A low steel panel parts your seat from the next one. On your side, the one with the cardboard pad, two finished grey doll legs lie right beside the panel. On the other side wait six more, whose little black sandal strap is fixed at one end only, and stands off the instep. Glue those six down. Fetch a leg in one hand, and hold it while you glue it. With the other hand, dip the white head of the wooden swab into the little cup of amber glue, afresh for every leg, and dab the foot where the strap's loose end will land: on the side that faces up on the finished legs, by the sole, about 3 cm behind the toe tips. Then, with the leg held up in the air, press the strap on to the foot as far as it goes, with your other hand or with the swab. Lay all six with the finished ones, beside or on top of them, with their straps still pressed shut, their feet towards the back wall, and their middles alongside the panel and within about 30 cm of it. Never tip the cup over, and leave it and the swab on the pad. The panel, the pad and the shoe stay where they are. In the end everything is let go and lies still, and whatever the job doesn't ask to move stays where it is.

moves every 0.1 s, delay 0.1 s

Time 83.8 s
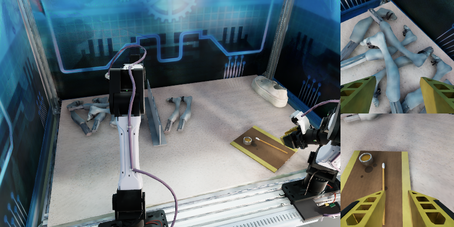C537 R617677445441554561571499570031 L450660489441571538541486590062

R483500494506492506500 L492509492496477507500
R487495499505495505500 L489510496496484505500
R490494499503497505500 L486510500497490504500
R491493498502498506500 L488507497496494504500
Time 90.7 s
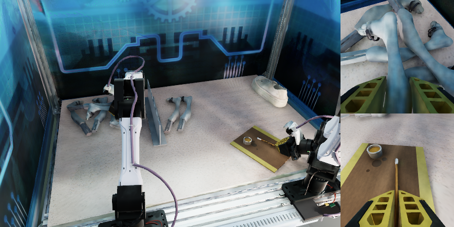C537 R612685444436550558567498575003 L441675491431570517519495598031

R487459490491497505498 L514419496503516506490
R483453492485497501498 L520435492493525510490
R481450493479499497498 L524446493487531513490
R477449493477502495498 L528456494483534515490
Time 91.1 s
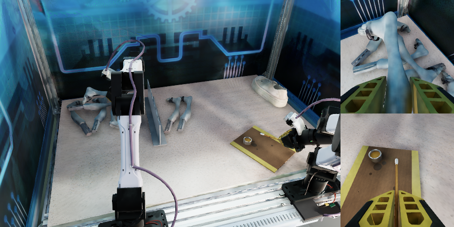C537 R612675444442561554566496575003 L443656489430567526532497595031

R477451492476506493498 L529460496482536516490
R475458490476509493498 L531461496484537517490
R473461491478512492498 L534460495485539517490
R472469491480515491498 L540458496489540516490
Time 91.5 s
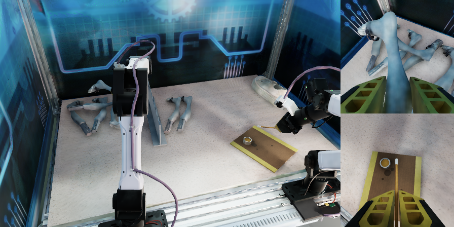C537 R605660443454578542566498576003 L452652484432565533560524576031

R472475492481518489498 L545457498492541516490
R472485494483520489498 L550459497495542515490
R470491496486521489498 L553461496497543515490
R478503498488517493498 L555464493500544515490
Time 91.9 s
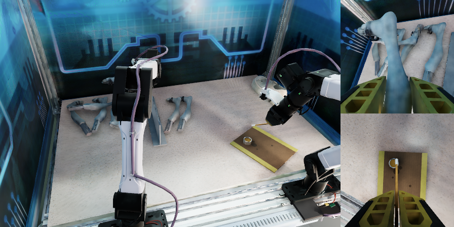C537 R596655441473591531572498569003 L465647478438563548579545542031

R485511499489513497498 L557464492503544516490
R491505500492509502498 L558467491505544516490
R489498499495505505498 L559468492507544516490
R488493498496502507498 L559472492508543516490
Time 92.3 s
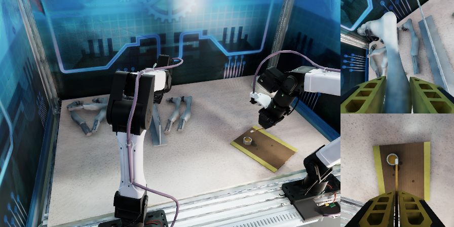C537 R594660441488596526580494560003 L481646470453559565580560503031

R487492498497501508498 L558474491509543517490
R486492497497500508498 L559476490510543517490
R485492497497499508498 L559477489511543517490
R486493497497499508498 L558478488512543517490
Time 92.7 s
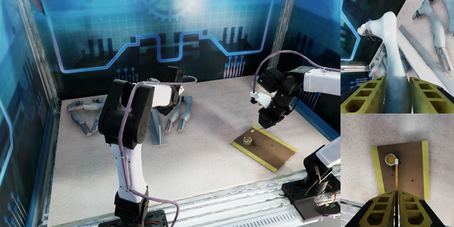C537 R594660442489596526581493558003 L495648461472555578562573471031

R488495496496498507498 L558479487514543517490
R490498495496498506498 L558480484515543517490
R492500495496498504498 L558480482517542517490
R495501496498498503498 L555478481518539515490
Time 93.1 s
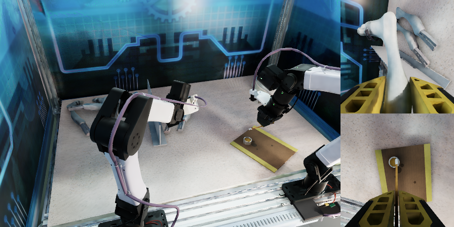C537 R592658442485596525581497558003 L508653453493552585529582451031

R498500498 L552477481519537513490
L546480484518530510490
L543484486516525508490
L540488492513518503490
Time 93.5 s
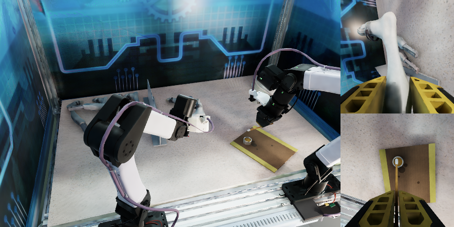C537 R591659441483596523581501559003 L519658444512549586497587451031

L538492498510512498490
L529490503508507495490
L519488505507504495490
L512482506507503494490
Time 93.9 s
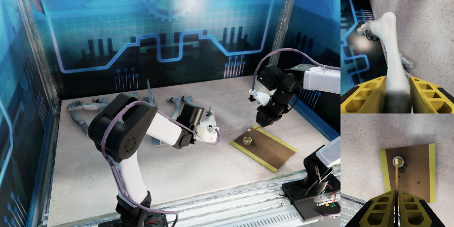C537 R591659441483596523581501559003 L527662441520548585486588454031

L510479507508502494490
L510481506507502494490
L510481506507502494490
L509483505506502495490
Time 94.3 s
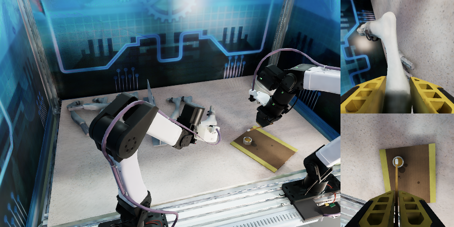C537 R591659441483596523581501559003 L527661442520547586487589455031

L508486504505502496490
L506490503503502497490
L505492502502502498490
L504495501
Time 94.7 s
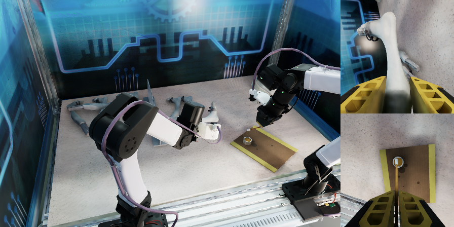C537 R591658441482596523581500559003 L528658443522542588490591459031

L503496500
L502497500
L502497500
L502497500
L502497501
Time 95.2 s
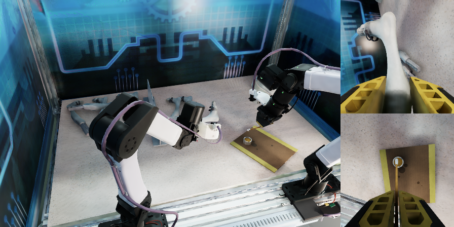C537 R591658441482596523580500559003 L529658443522542588490591459031

L501497501
L501497501
L500497501
L500497501
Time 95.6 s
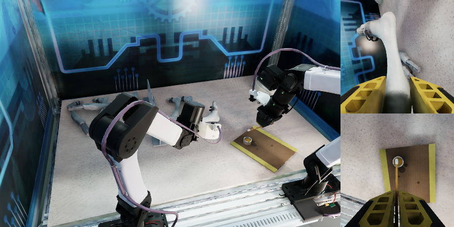C537 R591659441482596523580500559003 L529658443523542588490591460031

hold
hold
hold
hold
